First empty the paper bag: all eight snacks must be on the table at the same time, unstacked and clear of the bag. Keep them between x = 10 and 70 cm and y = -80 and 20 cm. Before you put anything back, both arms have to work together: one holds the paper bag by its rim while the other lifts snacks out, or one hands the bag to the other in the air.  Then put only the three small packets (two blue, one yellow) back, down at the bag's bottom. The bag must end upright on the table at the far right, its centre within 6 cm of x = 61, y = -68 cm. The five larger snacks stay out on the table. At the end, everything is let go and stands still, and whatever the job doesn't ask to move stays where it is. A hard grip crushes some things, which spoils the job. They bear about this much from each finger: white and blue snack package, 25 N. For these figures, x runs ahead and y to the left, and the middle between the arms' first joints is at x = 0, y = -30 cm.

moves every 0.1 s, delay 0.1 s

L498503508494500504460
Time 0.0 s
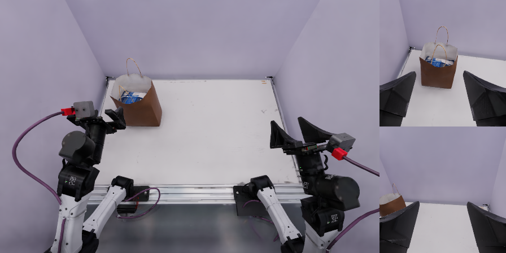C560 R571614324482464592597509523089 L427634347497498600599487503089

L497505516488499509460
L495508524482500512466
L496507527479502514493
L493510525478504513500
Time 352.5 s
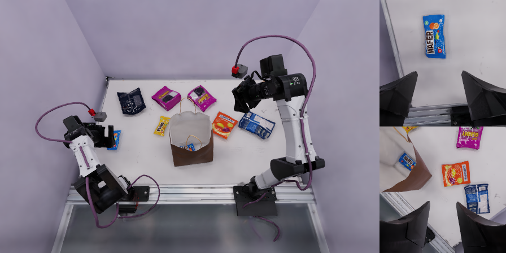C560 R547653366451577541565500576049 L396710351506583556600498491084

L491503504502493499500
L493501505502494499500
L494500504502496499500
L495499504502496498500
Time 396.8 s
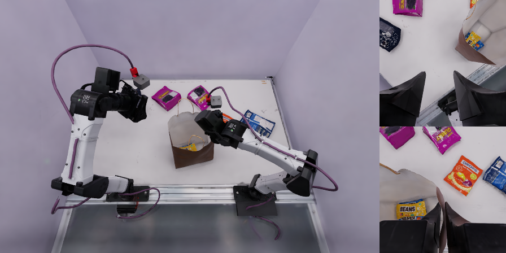C560 R523681361497560580600495507007 L452653356543575550578498437053

R516445518
R523441518503497500494
R530446519503498500494
R537462519502499498494
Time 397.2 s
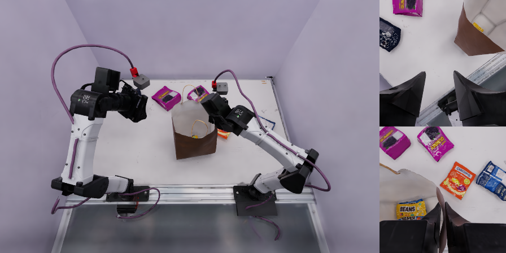C560 R528670369501561579600497502007 L452653356543575550578498437053

R539473519501499497494
R538478518502498497494
R524478511503496498494
R522475513505496500494
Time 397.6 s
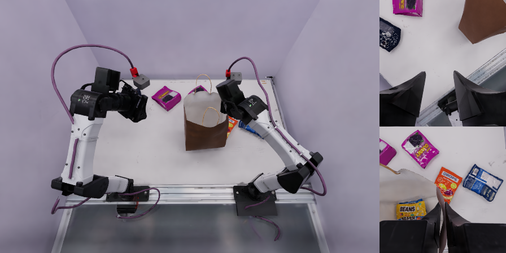C560 R542667377508563577600494494007 L452653356543575550578498437053

R523472515506497501494
R529470521507498502494
R524469518508498502494
R521468520509497501494
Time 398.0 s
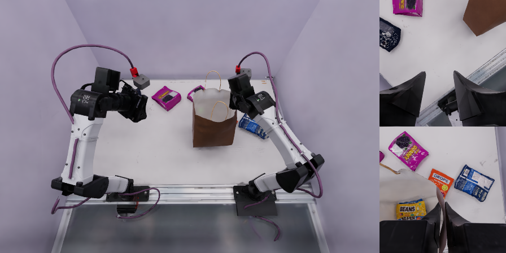C560 R553667381513565575599494489007 L452653356543575550578498437053

R520469521509497501494
R526468525509498501494
R522469521509498500494
R521469521510497500494
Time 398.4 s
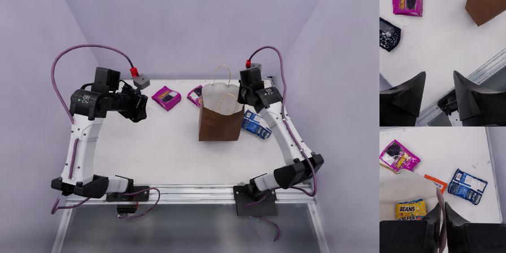C560 R562666387516565574598494483007 L452653356543575550578498437053

R520468522510496499494
R526468527510498500494
R522467523511498499494
R521469525511498499494
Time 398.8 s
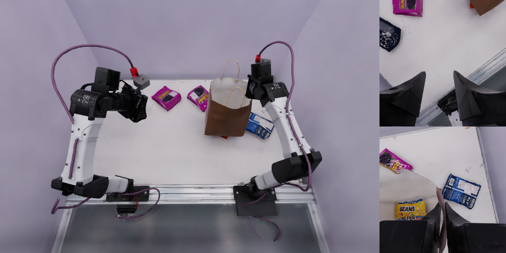C560 R572665393520565573597495478007 L452653356543575550578498437053

R519469525511497498494
R525468531511498498494
R520469526511498498494
R521470527511499497494
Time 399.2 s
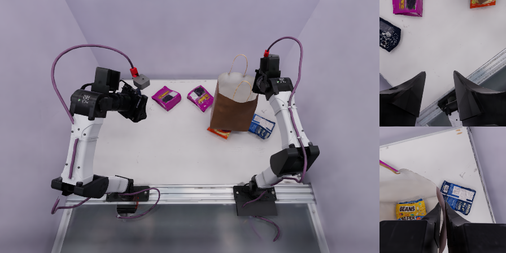C560 R581666400523565572596495473007 L452653356543575550578498437053

R519470528511498497494
R524468533512499497494
R519468528512499497494
R521470528511500496494
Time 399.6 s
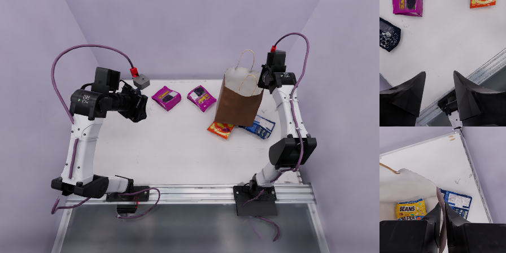C560 R589667408527564572595496468007 L452653356543575550578498437053

R519470530511499496494
R523469536512500496494
R519471529511499496494
R521472528511500496494
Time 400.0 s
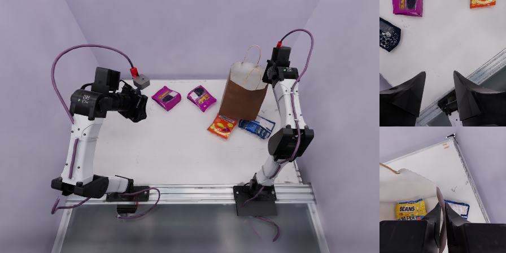C560 R597668416531563571593496463007 L452653356543575550578498437053

R520470529511500495494
R522466533512500495494
R519467528511500495494
R518470524510500495494
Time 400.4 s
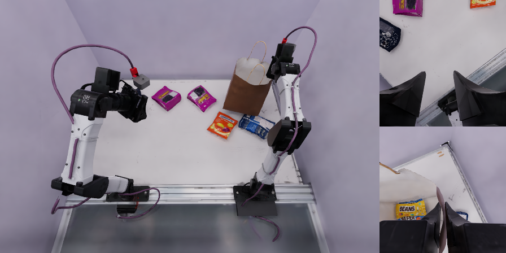C560 R605670425535561571591497458007 L452653356543575550578498437053

R514469519509499495494
R511467518509499495494
R510467515509499495494
R508470510507499495494
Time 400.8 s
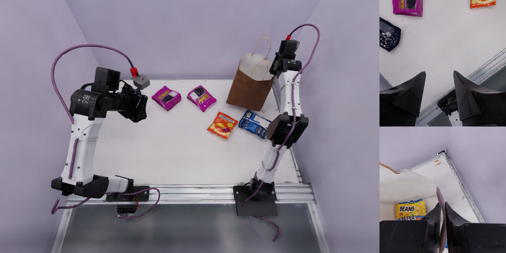C560 R610670432538559571589498455007 L452653356543575550578498437053

R506471507506499495494
R505470506506499495494
R505470505507499495494
R505470504507499495494
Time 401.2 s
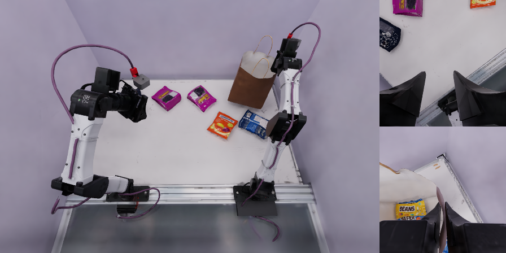C560 R613671435539559571589498454007 L452653356543575550578498437053

R505470504507499495494
R504468504507499495494
R502468502507498495494
R499469499506498495494
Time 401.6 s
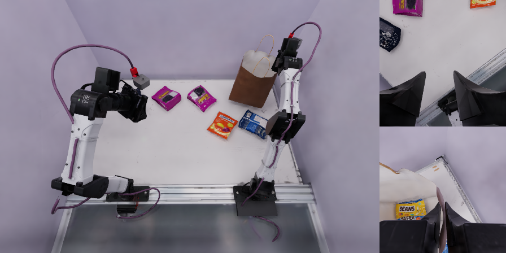C560 R615671437540558571588498453007 L452653356543575550578498437053

R498469498506498495494
R498468498506498495494
R498468498506497495494
R498469499506497495494
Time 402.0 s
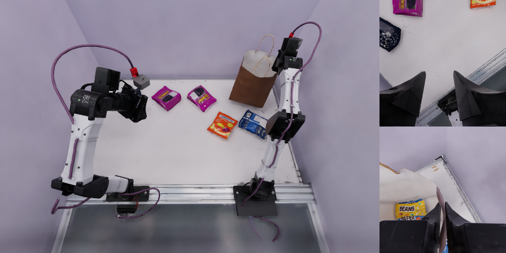C560 R615670437540558571588497453007 L452653356543575550578498437053

R498476499505498496494
R498482498504499498494
R499484498504499499494
R499485498504500499494
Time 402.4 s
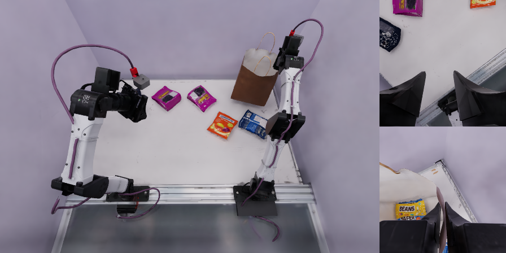C560 R615667437541556572589495454007 L452653356543575550578498437053

R499485498504500499494
R499487499504500500494
R499492500
hold
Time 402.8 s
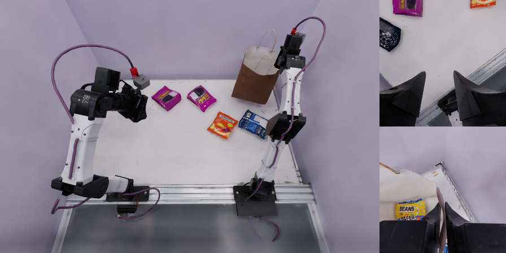C560 R615663436541553574589496454007 L452653356543575550578498437053

R499506502
R499509502
R499509501
R499509501
R499509501
R499509501
R499508501
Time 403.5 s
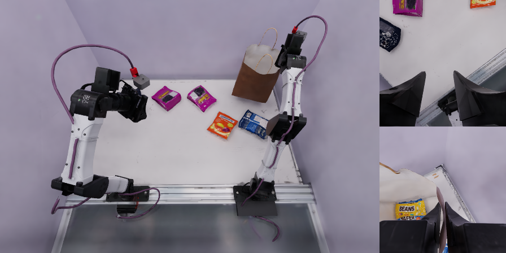C560 R615662436541551575589496454007 L452653356543575550578498437053

R499506501
R500504501
R499504501
R500504501
